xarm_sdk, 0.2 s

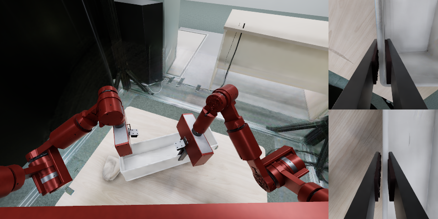R 379 -67 134, -6 24 -97, 96 27 0, 6. L 422 147 134, 0 -1 -100, -96 -27 0, 6. Base. Camera 111 3 727, 66 -1 -75, -1 -100 0
right.set_servo_cartesian([378.8, -67.5, 134.2, 179.8, -14.4, 105.7])
right.set_gripper_position(58)
left.set_servo_cartesian([421.9, 146.7, 133.6, 179.9, -0.4, -74.6])
left.set_gripper_position(56)
base.move(0.0, 0.0, 0.0)

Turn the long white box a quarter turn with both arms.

right.set_servo_cartesian([369.8, -68.2, 135.2, 179.7, -14.3, 101.7])
right.set_gripper_position(0)
left.set_servo_cartesian([428.0, 142.3, 134.3, 180.0, -0.6, -78.6])
left.set_gripper_position(0)
